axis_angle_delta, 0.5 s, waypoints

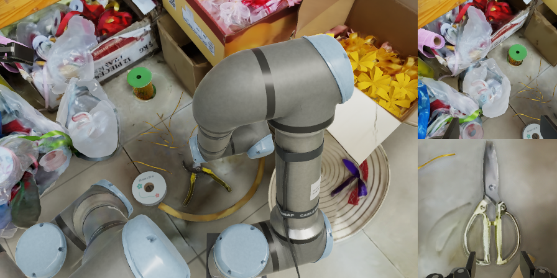R 453 -248 108, 18 2 -98, 63 -77 10, 53. L 372 280 596, 45 -1 -89, -1 -100 1, 88. Camera -118 -168 1198, 44 2 -90, 1 -100 -2

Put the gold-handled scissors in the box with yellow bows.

right position: 1.3 0.2 -9.2; rotation: 0.75 0.62 0.21 6.2; gripper: 5.3
